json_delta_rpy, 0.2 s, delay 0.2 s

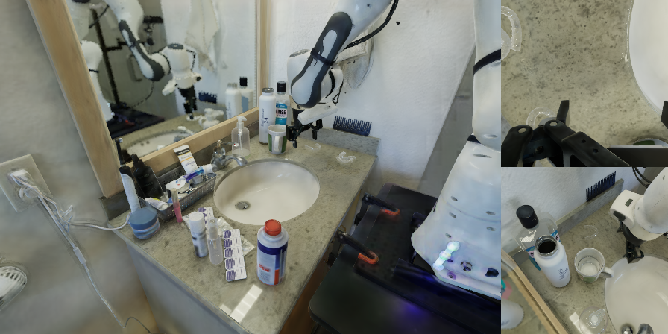R 501 -243 81, -5 -21 -98, 47 86 -22, 87. Camera 93 582 499, 56 -66 -51, -77 -64 -1

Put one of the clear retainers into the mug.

{"arm": {"position": {"x": 7.9, "y": -30.5, "z": -5.3}, "rotation": {"roll": 0.0, "pitch": 0.7, "yaw": 3.1}}}
